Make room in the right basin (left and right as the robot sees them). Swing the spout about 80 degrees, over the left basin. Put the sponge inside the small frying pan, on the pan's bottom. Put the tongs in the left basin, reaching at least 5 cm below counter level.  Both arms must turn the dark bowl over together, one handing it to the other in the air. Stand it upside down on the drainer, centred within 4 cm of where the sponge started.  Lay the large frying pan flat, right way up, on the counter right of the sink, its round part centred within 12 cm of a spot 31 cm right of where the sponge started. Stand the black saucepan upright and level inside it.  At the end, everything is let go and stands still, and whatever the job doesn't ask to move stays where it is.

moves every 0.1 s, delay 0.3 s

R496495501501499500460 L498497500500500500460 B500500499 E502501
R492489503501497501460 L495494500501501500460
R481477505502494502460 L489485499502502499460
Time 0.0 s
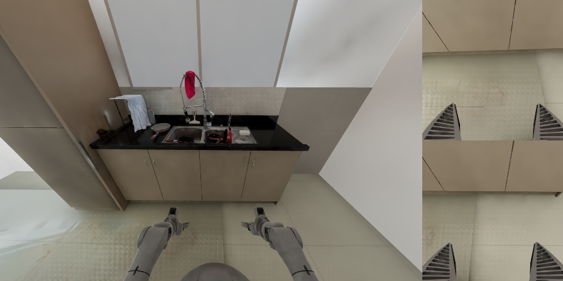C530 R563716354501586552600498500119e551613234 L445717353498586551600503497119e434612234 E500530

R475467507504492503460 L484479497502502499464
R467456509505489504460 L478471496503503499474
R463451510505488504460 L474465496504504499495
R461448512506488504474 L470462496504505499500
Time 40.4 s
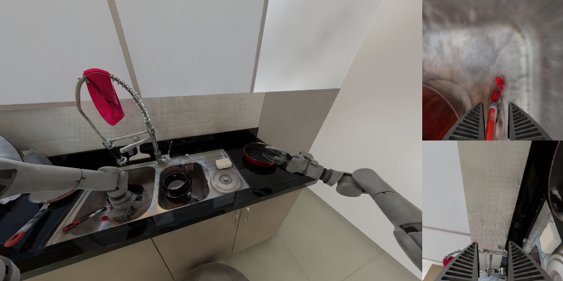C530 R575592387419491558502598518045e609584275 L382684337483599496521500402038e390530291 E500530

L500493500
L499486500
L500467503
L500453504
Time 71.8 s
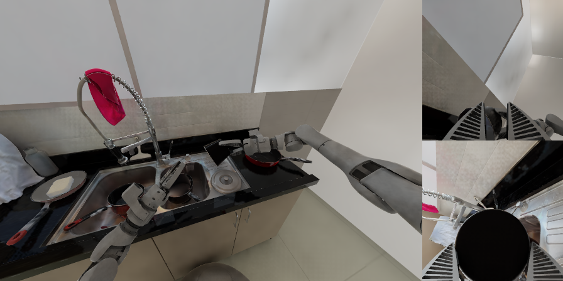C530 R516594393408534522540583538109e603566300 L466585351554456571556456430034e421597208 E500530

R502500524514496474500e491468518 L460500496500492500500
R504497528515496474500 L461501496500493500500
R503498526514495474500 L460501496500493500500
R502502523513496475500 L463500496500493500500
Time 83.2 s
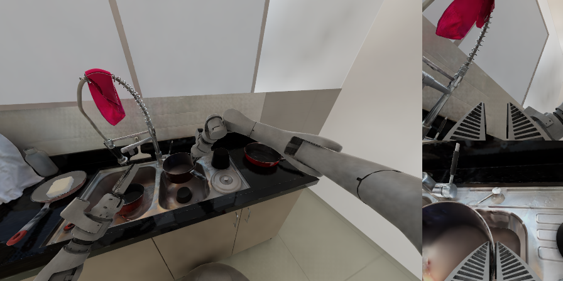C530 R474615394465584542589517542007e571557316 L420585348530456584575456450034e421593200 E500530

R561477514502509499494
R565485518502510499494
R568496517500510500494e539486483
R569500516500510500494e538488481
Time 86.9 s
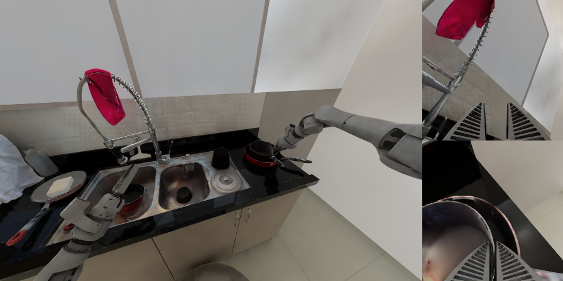C530 R615621427500583556597514479007e612545301 L420585348530456584575456450034e421593200 E500530

hold
R501501500500501500524
R501501500500501500524
R500501499500500500518
hold
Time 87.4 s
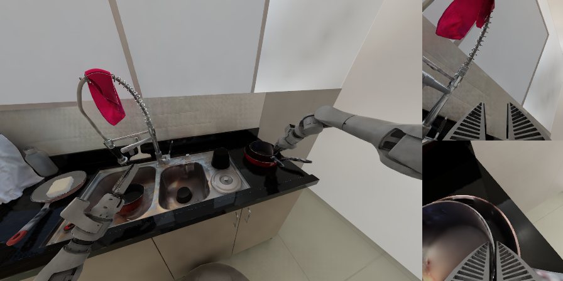C530 R615621427500583556597514479009e612545301 L420585348530456584575456450034e421593200 E500530

hold
hold
hold
R500494497
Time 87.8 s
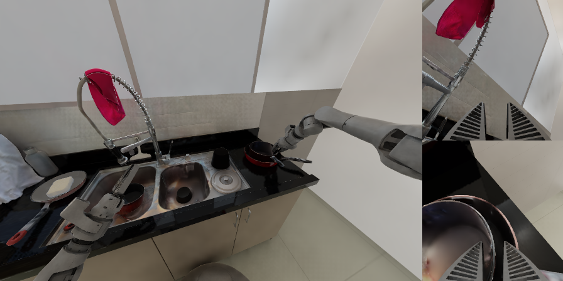C530 R616622427501583556597514479029e613546300 L420585348530456584575456450034e421593200 E500530

R500489494
R501476485
R501464477
R504456472
R507455469
R507461474
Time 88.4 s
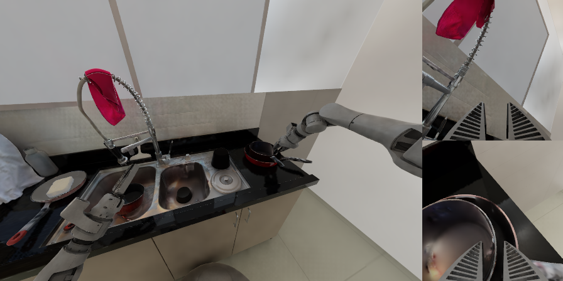C530 R615618424500583556597514478029e615545298 L420585348530456584575456450034e421593200 E500530

R506468479
R504478486
R504485491
R502492496
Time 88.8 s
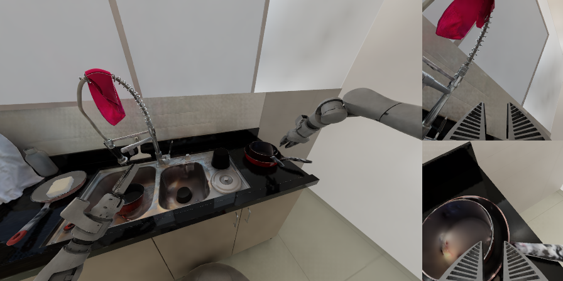C530 R616601412500583555597514478029e624539288 L420585348530456584575456450034e421593200 E500530

R501495499
R500497499
R500497499
R500497500
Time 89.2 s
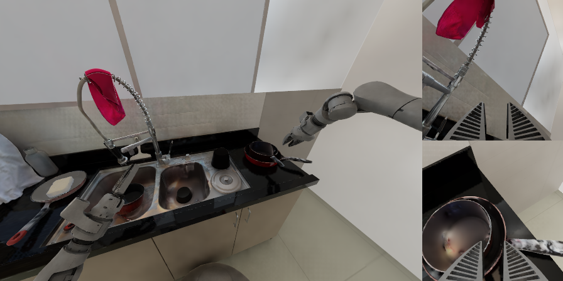C530 R617596409500583556597514478029e626537285 L420585348530456584575456450034e421593200 E500530

R500498500e498503503
hold
R500508497
R501503499
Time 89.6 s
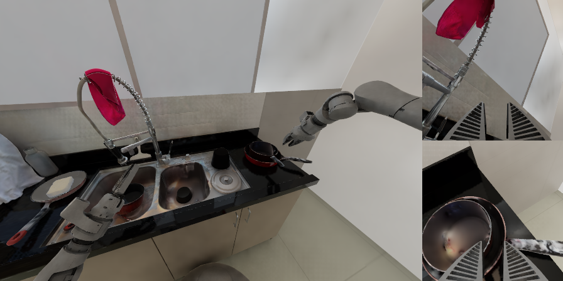C530 R617594409500583556597514479029e626537285 L420585348530456584575456450034e421593200 E500530

R501498501
R500498501
hold
hold
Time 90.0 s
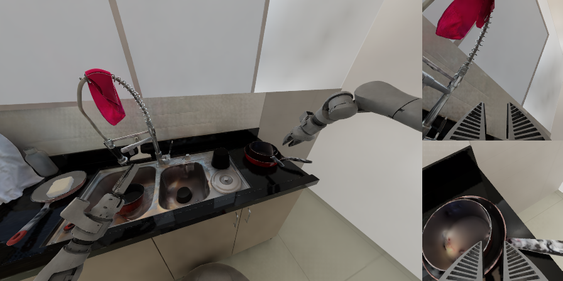C530 R617596408500583556597514479029e626538286 L420585348530456584575456450034e421593200 E500530

hold
hold
hold
hold
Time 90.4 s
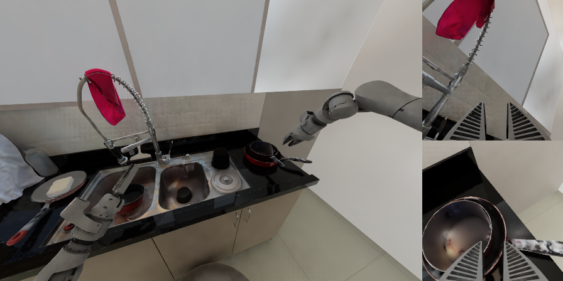C530 R617595408500583556597514478029e626538286 L420585348530456584575456450034e421593200 E500530

hold
hold
hold
hold
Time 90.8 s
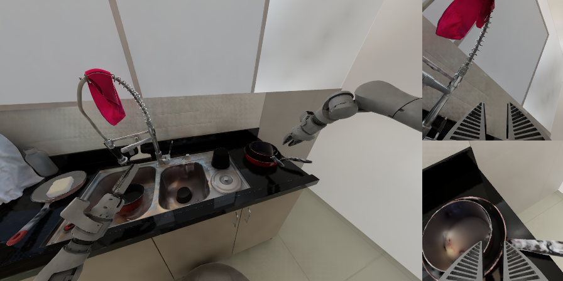C530 R617595408500583556597514478029e626538286 L420585348530456584575456450034e421593200 E500530

hold
hold
hold
hold
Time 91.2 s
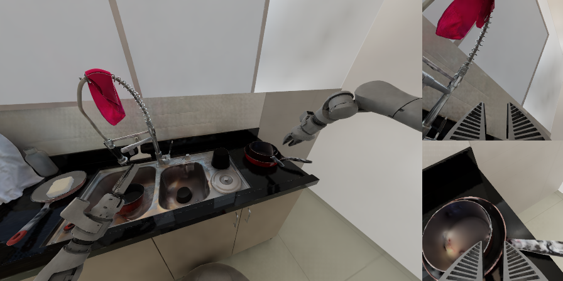C530 R617595408500583556597514478029e626538286 L420585348530456584575456450034e421593200 E500530

done
